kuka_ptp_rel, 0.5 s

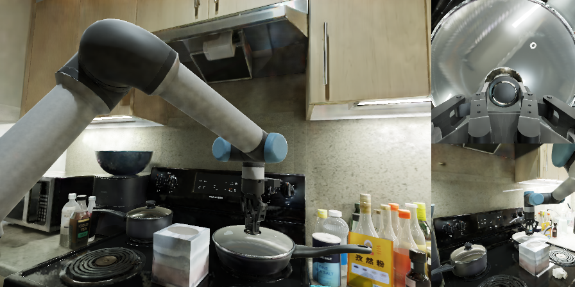R joints -221 -58 81 -113 -90 14, 605 -352 108, 0 0 -100, -83 -56 0, 36. Camera -123 -373 320, 98 21 8, 20 -98 3

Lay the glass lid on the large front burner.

PTP_REL {A1 0.08, A2 -0.09, A3 -0.20, A4 0.36, A5 -0.13, A6 0.08}
GRIP(0.3)
